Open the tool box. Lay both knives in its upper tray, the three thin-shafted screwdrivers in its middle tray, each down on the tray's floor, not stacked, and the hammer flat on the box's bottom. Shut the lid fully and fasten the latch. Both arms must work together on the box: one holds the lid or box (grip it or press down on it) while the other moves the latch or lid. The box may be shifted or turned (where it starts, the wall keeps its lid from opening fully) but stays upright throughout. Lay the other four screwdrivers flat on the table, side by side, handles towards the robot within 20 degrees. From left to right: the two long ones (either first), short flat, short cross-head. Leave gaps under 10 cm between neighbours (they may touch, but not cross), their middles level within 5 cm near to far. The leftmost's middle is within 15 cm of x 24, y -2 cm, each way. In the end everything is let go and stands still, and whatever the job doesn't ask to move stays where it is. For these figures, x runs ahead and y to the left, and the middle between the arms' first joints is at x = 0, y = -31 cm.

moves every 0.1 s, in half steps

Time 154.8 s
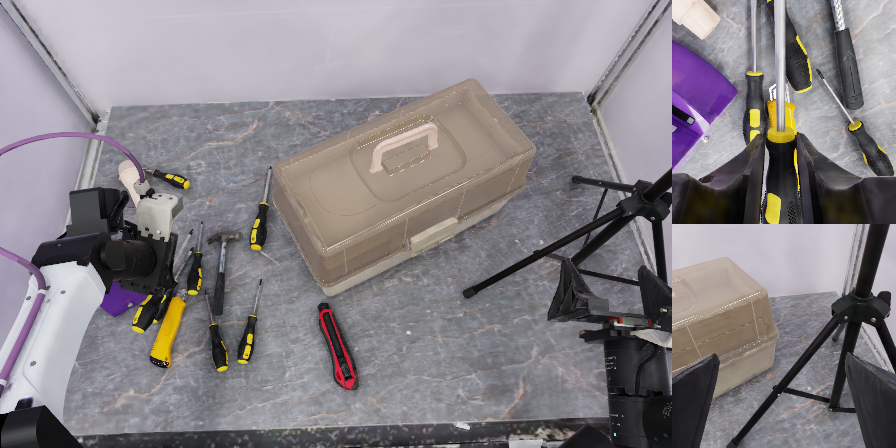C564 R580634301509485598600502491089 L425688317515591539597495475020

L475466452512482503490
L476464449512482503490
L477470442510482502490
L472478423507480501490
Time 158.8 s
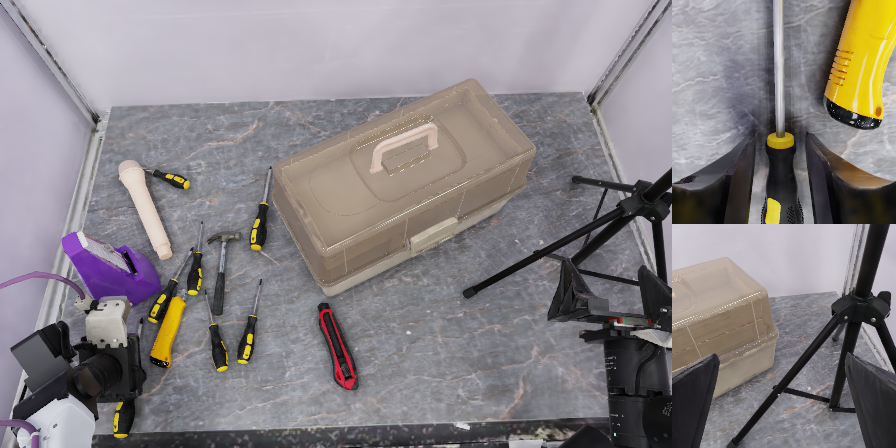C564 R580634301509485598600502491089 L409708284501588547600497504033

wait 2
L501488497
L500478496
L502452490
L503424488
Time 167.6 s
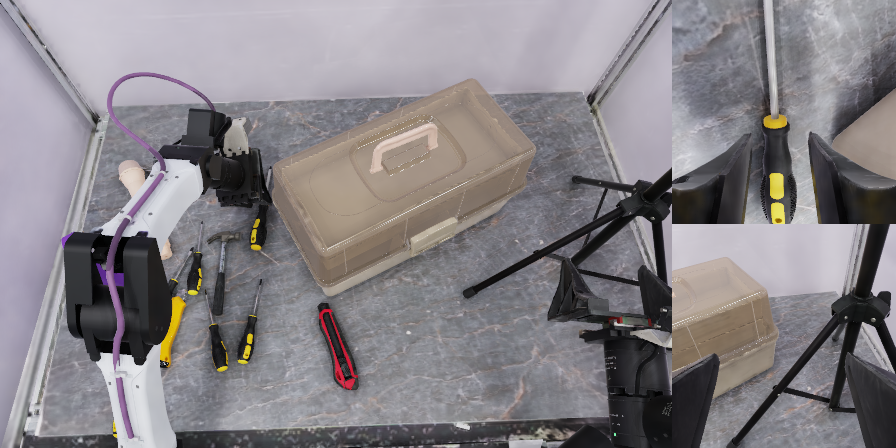C564 R580634301509485598600502491089 L461703365536585539593463494037

L505544487488500497500
L505532487490502498500
L505514491495502498491
L500500500500500500500
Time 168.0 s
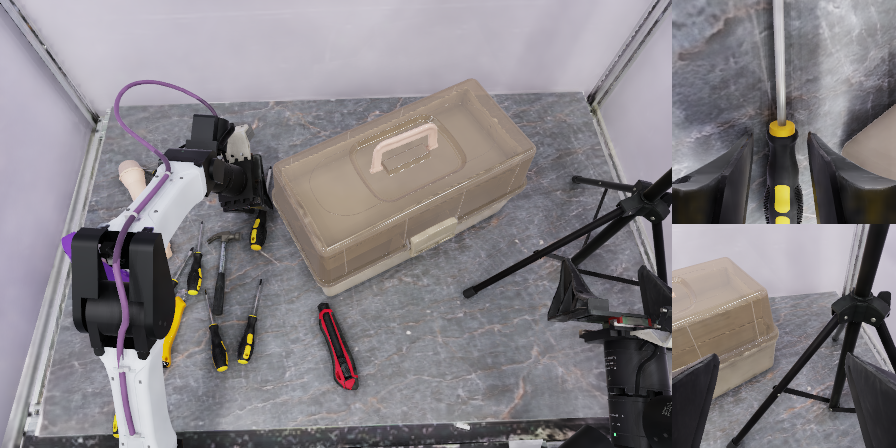C564 R580634301509485598600502491089 L461707364536586536593463496032

L500500500500500500504
L500498500500500500508
L498498501500500500506
L494502501
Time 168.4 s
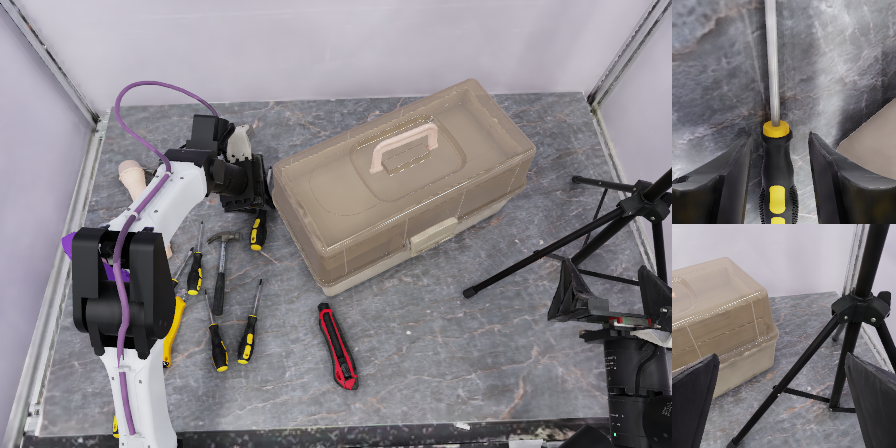C564 R580634301509485598600502491089 L462707364538585536592461496037

L492502502
L492502502
L492504502
L491506500
L491506500
L492506502500500504492
L492506502500500504492
L494506501502500504494
L496504500
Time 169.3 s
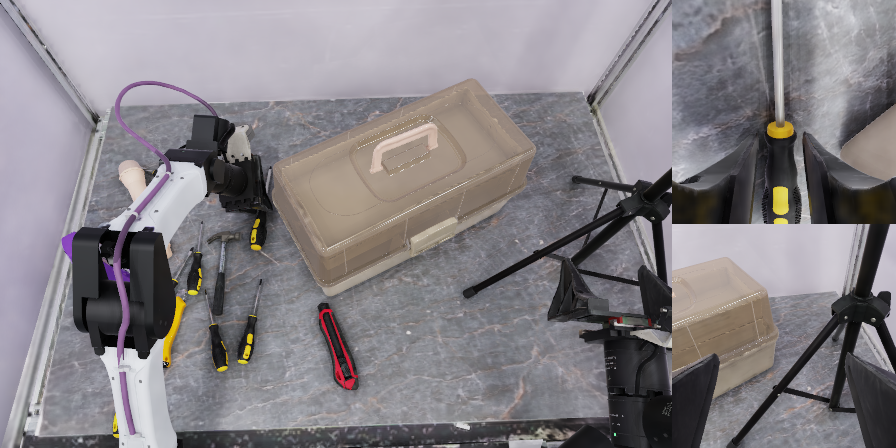C564 R580634301509485598600502491089 L461707364537586536592462496029

L496502500
L497502499
L497502499500500500495
L497502499500500500495
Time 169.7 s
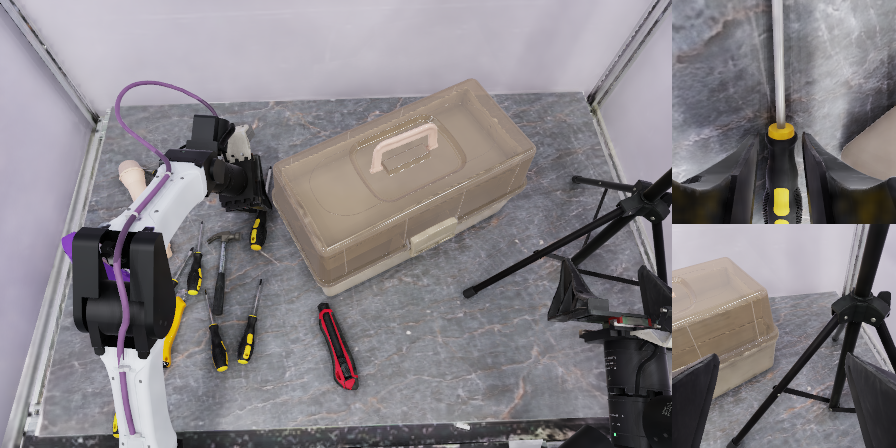C564 R580634301509485598600502491089 L461707365536586537593462496027

L498502496
L500502496
L500502496
L500502496
L502502495498502501476
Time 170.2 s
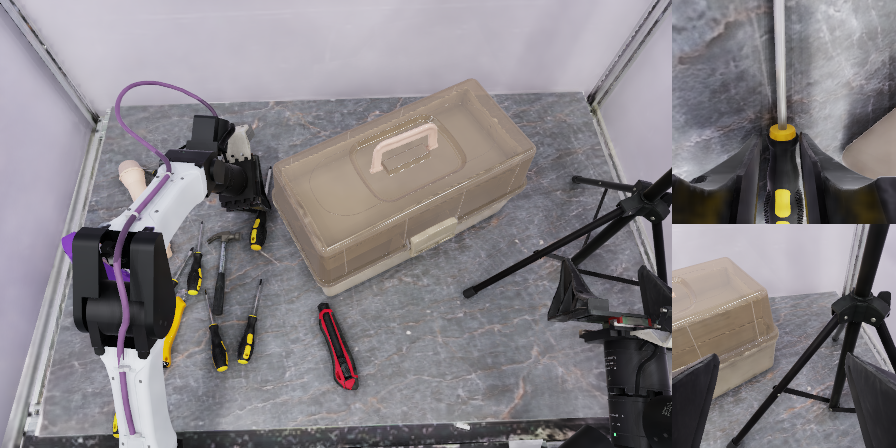C564 R580634301509485598600502491089 L461707365536586537593463496023

L502500495498502501476
L500500496497500499480
L498500496497500499480
L500500496497500499480
L502500495
L502500495
L500500496
L500500496
L502500495
L503500496
L503500496
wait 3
L496490495
L493480495
L481454489
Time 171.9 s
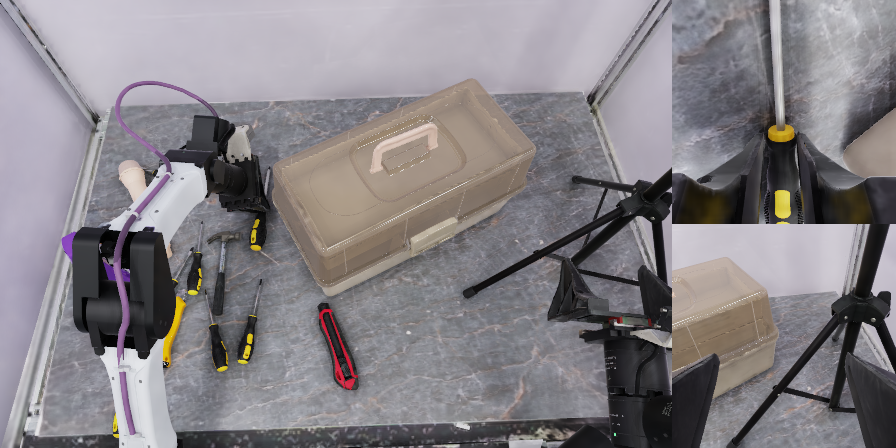C564 R580634301509485598600502491089 L461707364536586536593463495021

L474428483
L463406473499500498490
L456384472
L455384462512498497490
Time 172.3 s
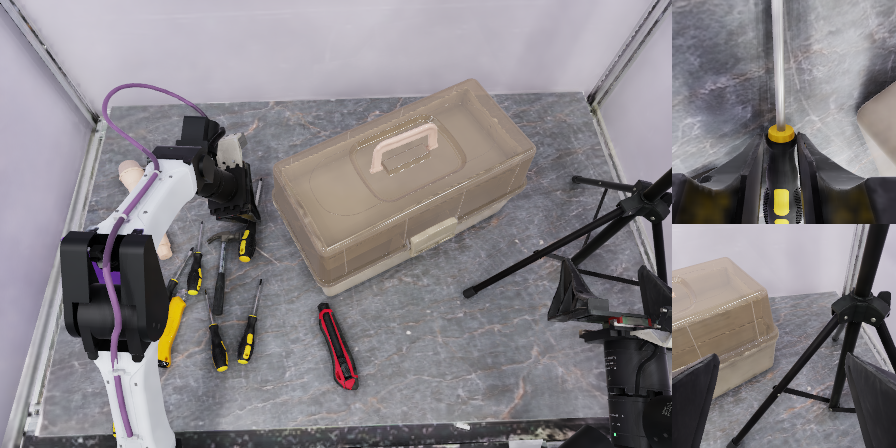C564 R580634301509485598600502491089 L456704357535590527593464499021

L461392455520498495490
L472412456522498494490
L477438447519498493490
L477456451520498495490
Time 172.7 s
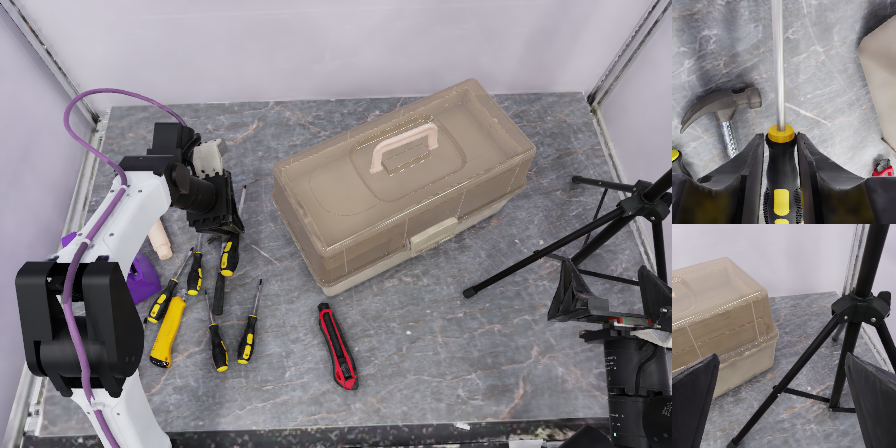C564 R580634301509485598600502491089 L451697345535590527593463500021

L472468442520496495490
L481462474522496496490
L481456483527496496490
L481456483529498495490
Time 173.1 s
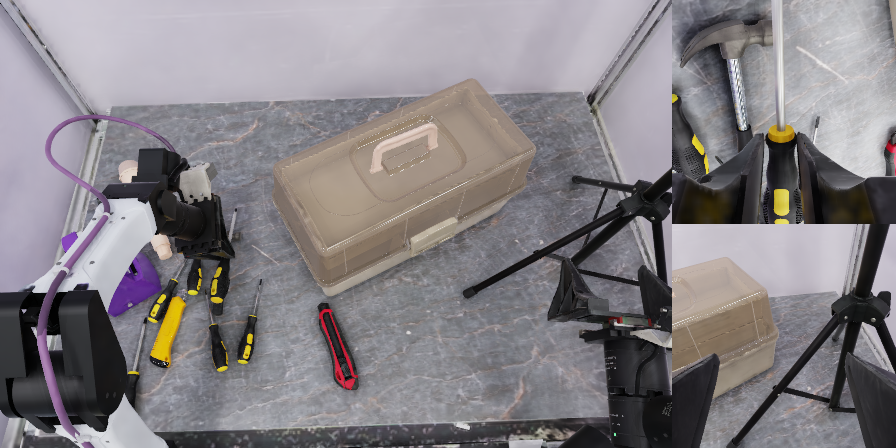C564 R580634301509485598600502491089 L448697333535590526593463502021

L475468457524496495490
L480466472524496495490
L480464476527496496490
L481468474527498496490
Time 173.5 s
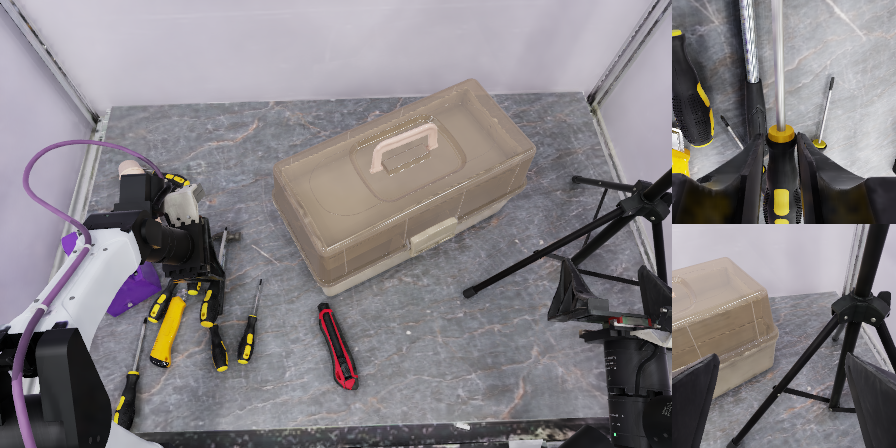C564 R580634301509485598600502491089 L444696323535589527593462503021

L476474454522496496490
L480472472522496496490
L479472475523498498490
L479476466521498497490
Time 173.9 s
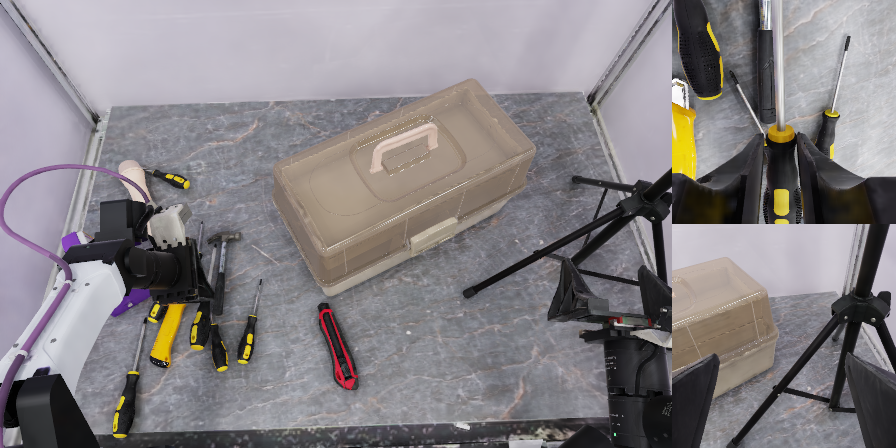C564 R580634301509485598600502491089 L441696313535589530592462504021

L475484443518498496490
L481480465519498498490
L482480462519498498490
L484484457517500499490
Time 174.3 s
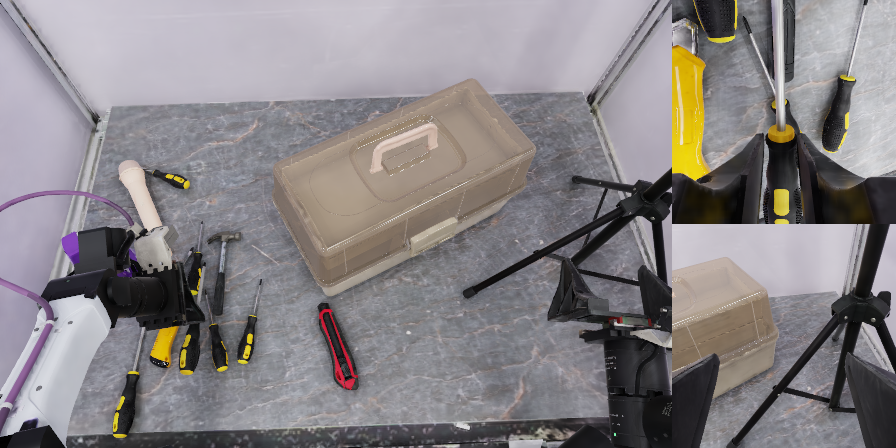C564 R580634301509485598600502491089 L437695304535588532592461505021

L476492436514498498490
L483488455513498498490
L483490455514500498490
L483494450512502497490
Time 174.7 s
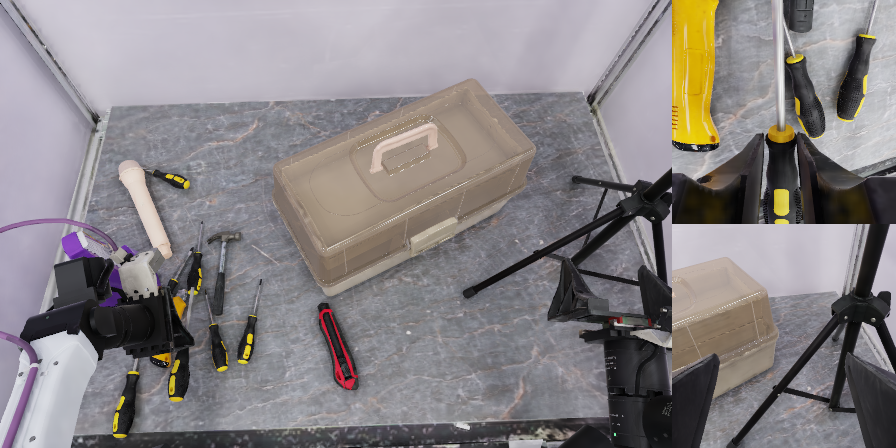C564 R580634301509485598600502491089 L434695294535587534592461506021

L479500437512500497490
L481512442512500497490
L489524459513502498490
L496526478510504497490
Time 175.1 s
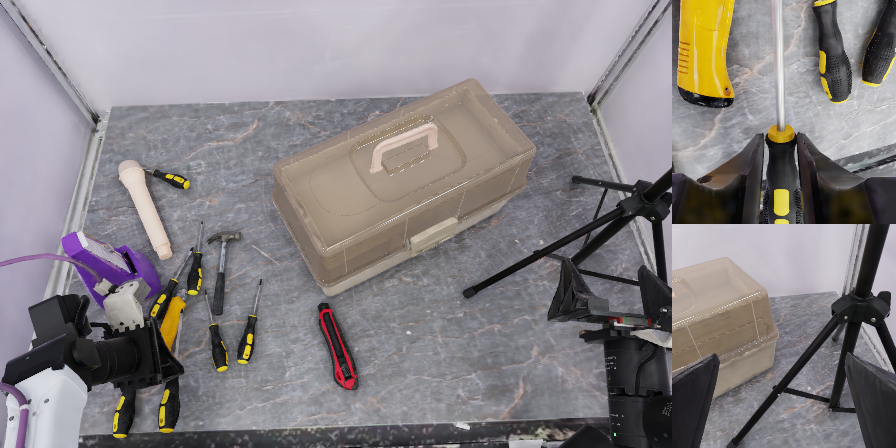C564 R580634301509485598600502491089 L431699283535587534591460508021

L502526499511504499490
L502522519515504499490
L503524525516502501490
L503522530516500501490
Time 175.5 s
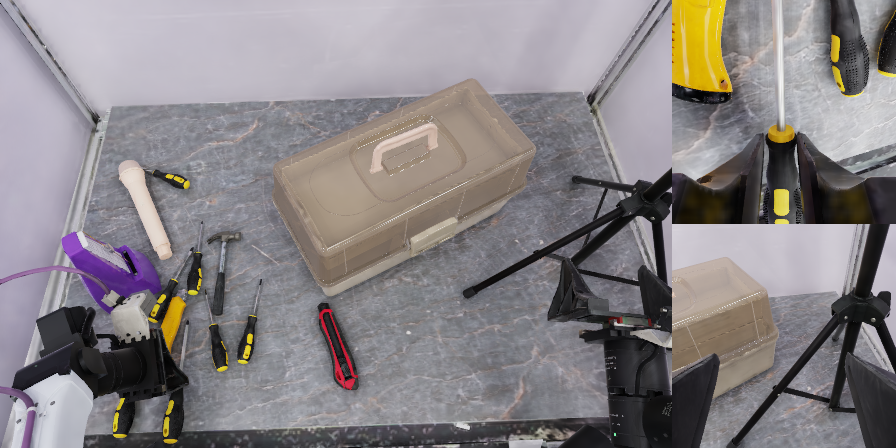C564 R580634301509485598600502491089 L432703280536587533591459508021

L499512531516500501490
L500508533516498501490
L502508532514498502490
L506510531513498500490
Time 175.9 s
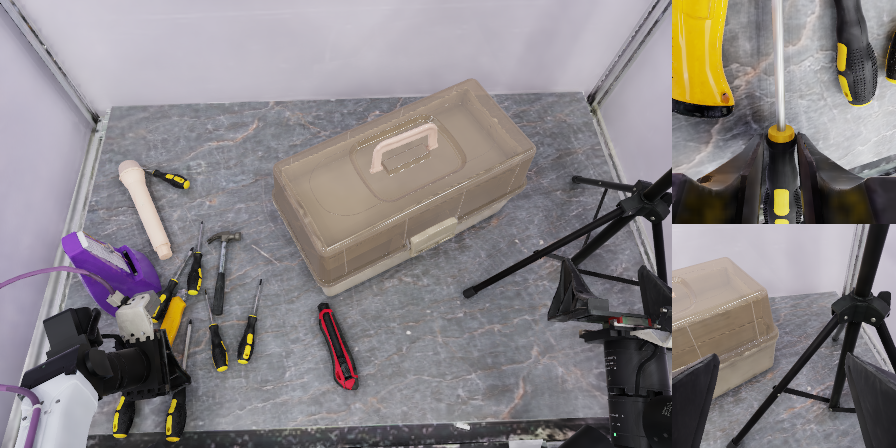C564 R580634301509485598600502491089 L432706281536587534591460505021

L508510530513496500490
L503508530513494500490
L502506528513494500490
L500502529512494501490
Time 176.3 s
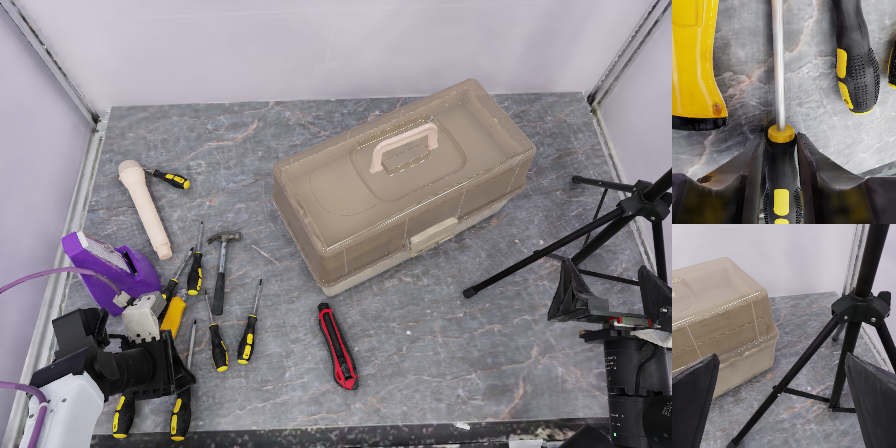C564 R580634301509485598600502491089 L433707282537587534591460505021

L498498528512496501490
L499498525511496499490
L498498523511496499490
L498498523511496499514
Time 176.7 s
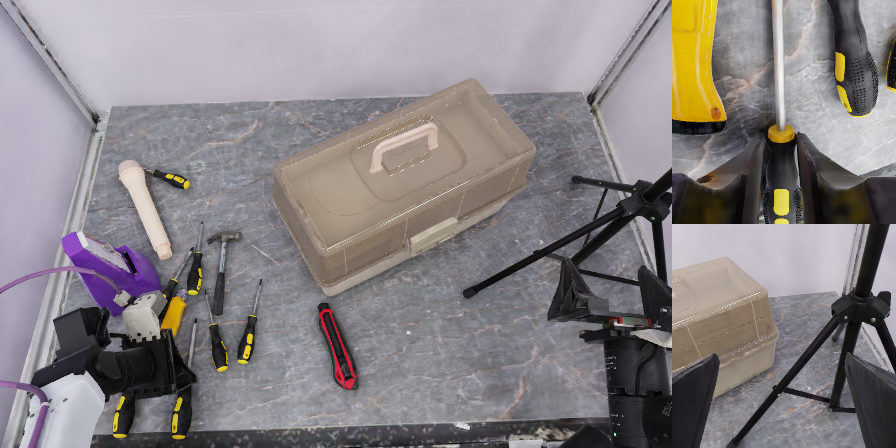C564 R580634301509485598600502491089 L433707282537586534591459505021

L498498523509496500514
L496498524509496500513
L489502523510496506500
L486502522510496506500
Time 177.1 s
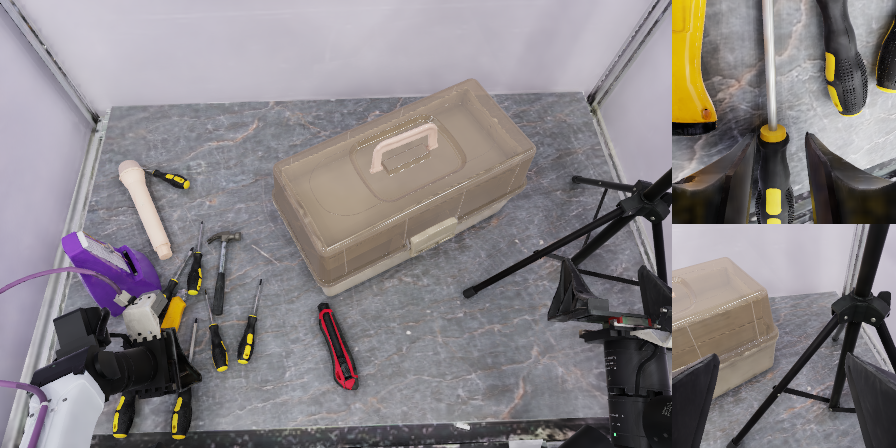C564 R580634301509485598600502491089 L435707282539585535590457505033

L486502522511496508500
L486502522510496506500
L486502522510496506500
L488504521510496506500
L488502521510496506500
L488502521510496506500
L486502522510496506500
L486502522510496506500
L486502522510496506500
L488502521510496506500
L483492519510496506500
L477482517510496506500
L477454513511496508500
L475428508511496508500
L503418516516494515500
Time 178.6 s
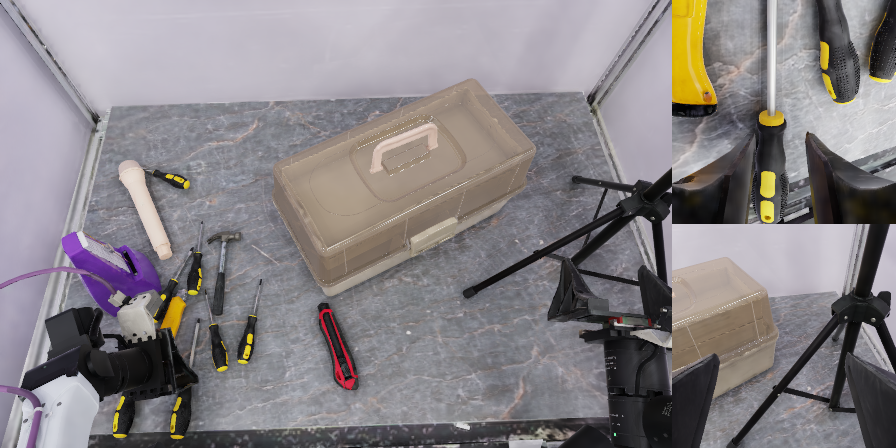C564 R580634301509485598600502491089 L434702281538585535590457506033

L533424518518492518500
L541450511511490515500
L553466514509482514507
L554480521509472514507
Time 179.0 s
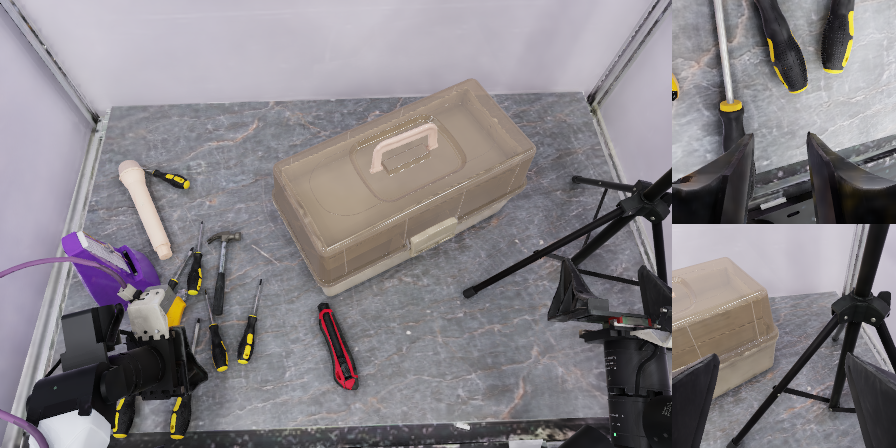C564 R580634301509485598600502491089 L442695281533586538593464500037

L569486529511470519506
L548488535516468515500
L544486546519460513505
L547486553524454513500
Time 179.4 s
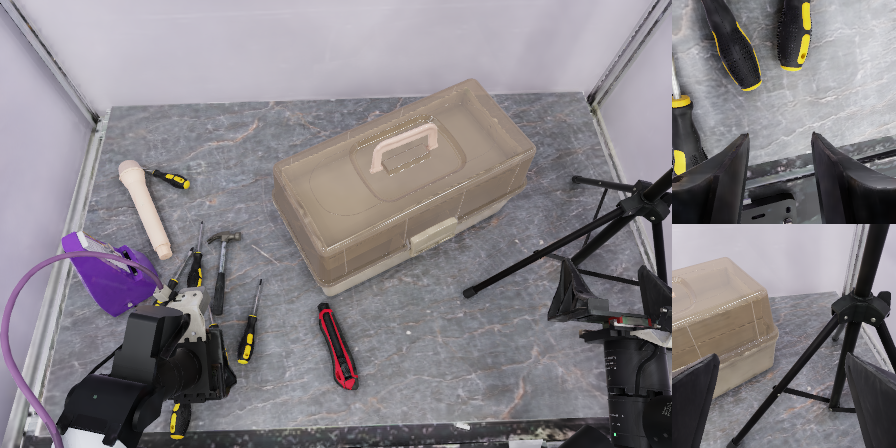C564 R580634301509485598600502491089 L452694279525589539596473501043

L570484553525460515500
L559478554527464509500
L559466567533458504500
L571454575538458502500
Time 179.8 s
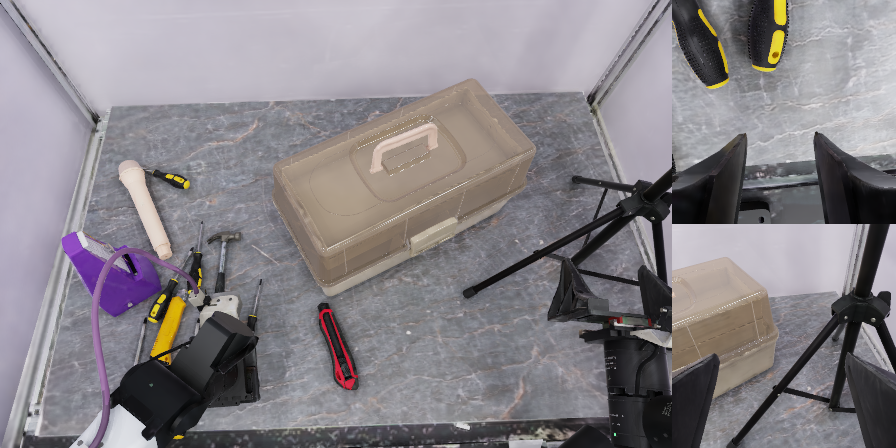C564 R580634301509485598600502491089 L460697278511592539599486506045

L594448572541464503500
L583452567539468497500
L579458564537464498508
L581460559537466498508
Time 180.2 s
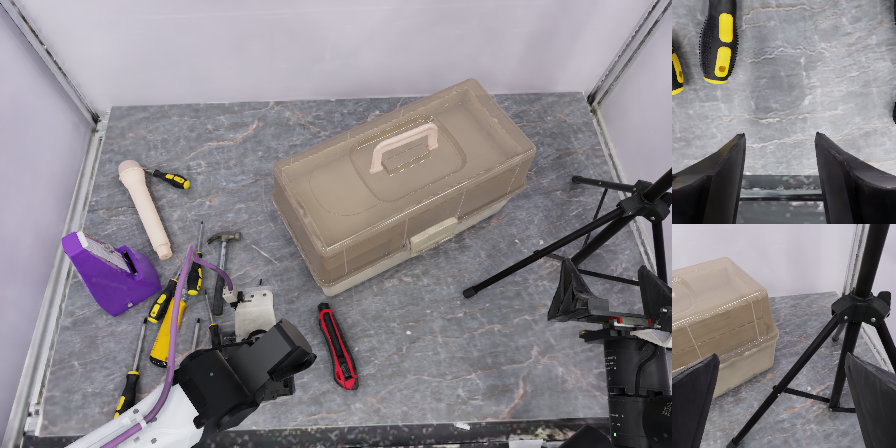C564 R580634301509485598600502491089 L471696282501589545599494511049

L599452559537468498506
L584458551531474496500
L568462545530472497500
L557462541530474497500
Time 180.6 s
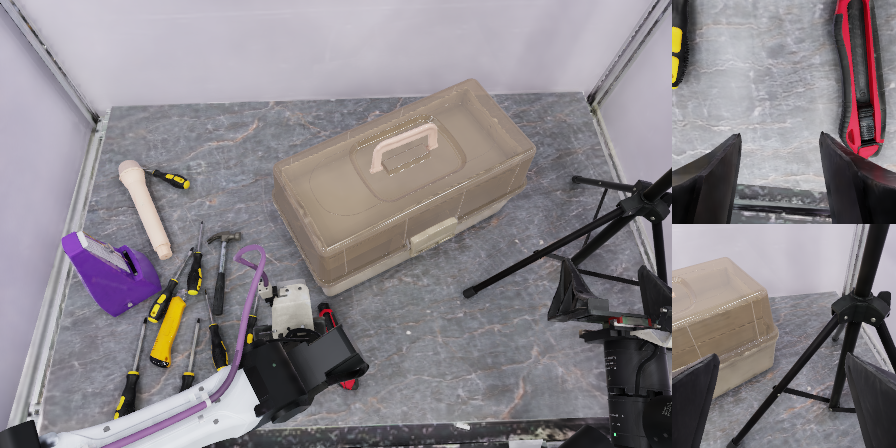C564 R580634301509485598600502491089 L483694285493586551599498517053

L562462537528476498500
L561466535526480499500
L547468533525482497500
L537468531524484495500
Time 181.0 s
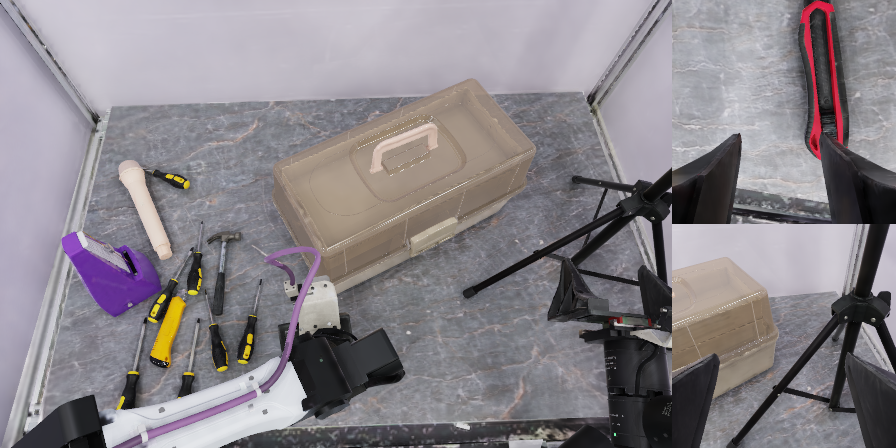C564 R580634301509485598600502491089 L491693287488583554598501521053

L532470529522486494505
L531470527522486494505
L533470528522488494500
L533472528522488494500
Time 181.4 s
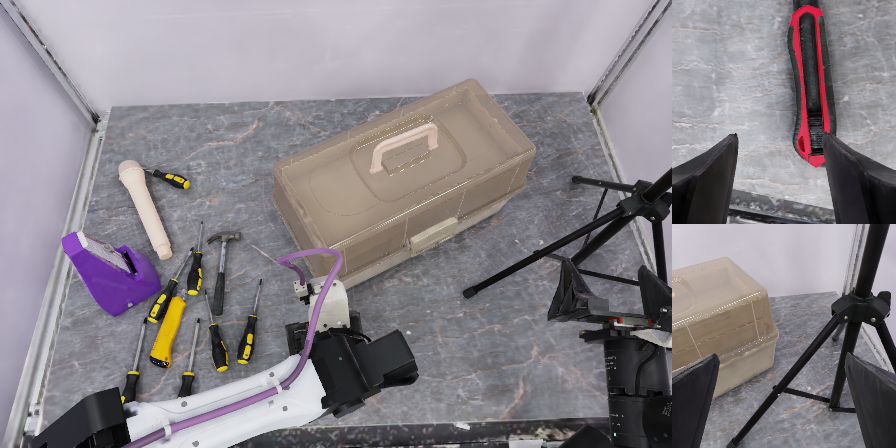C564 R580634301509485598600502491089 L493693287484582555597503523057

L533472527521490492500
L528472526521490492500
L523472525520492491500
L521472525520492491500
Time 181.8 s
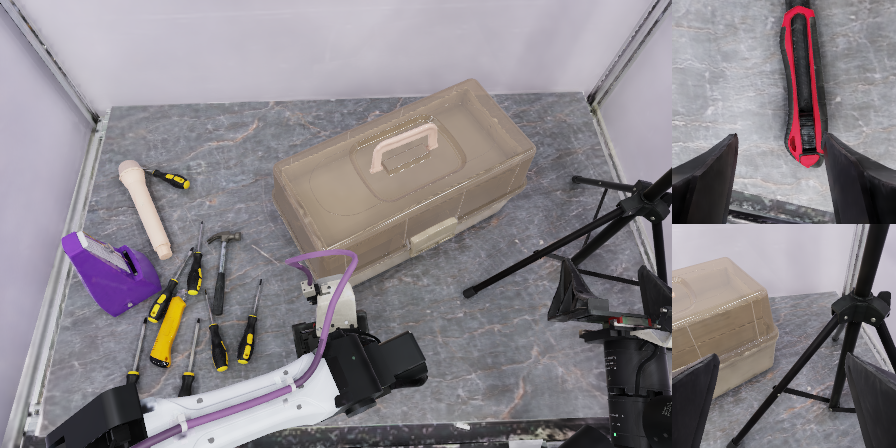C564 R580634301509485598600502491089 L495692287482581556597504525057

L518472524520492491500
L518472524519494489500
L518474524519494489500
L518474524519494489500
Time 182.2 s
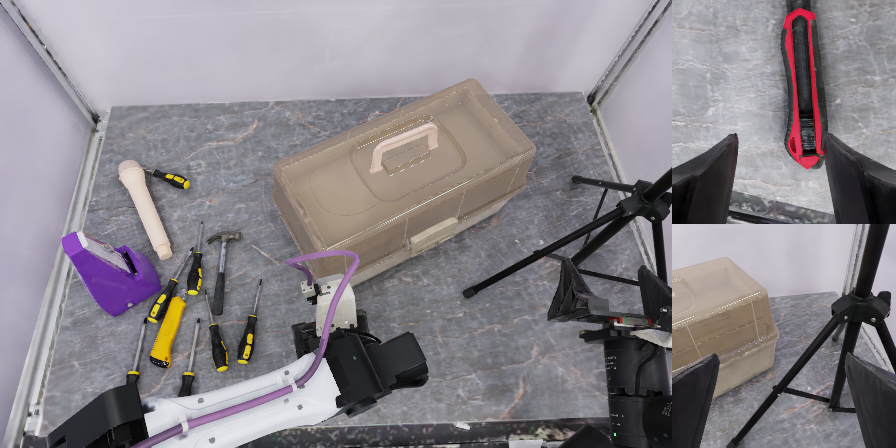C564 R580634301509485598600502491089 L495692288482580557597504526057

L517476523517494490500
L516478519514496491500
L511484513508498494500
L508492507505500496500
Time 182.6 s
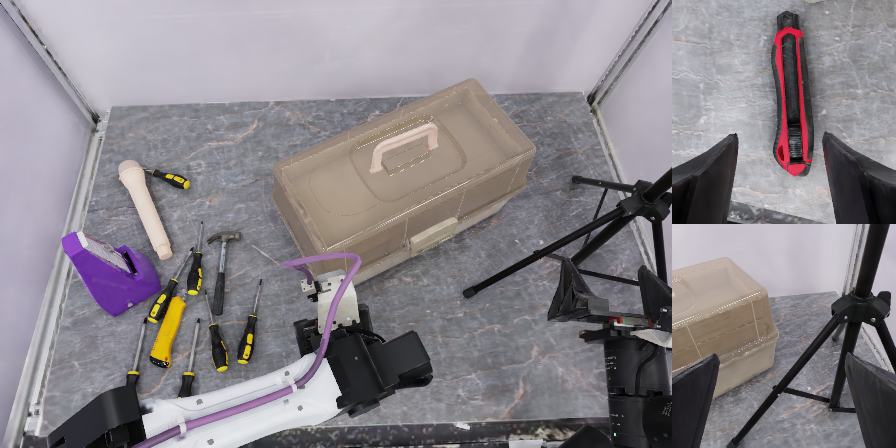C564 R580634301509485598600502491089 L497690290483577561596500528057

L504496503
hold
hold
hold
